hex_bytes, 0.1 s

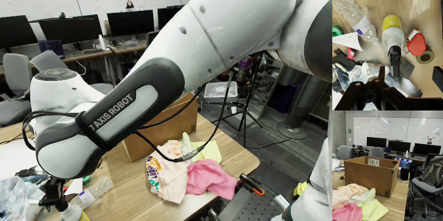R -327 431 258, -33 94 -7, 18 -2 -98, 68. Camera 754, -4 58 81, 100 6 0

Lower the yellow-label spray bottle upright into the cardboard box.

8008008008068088062E6
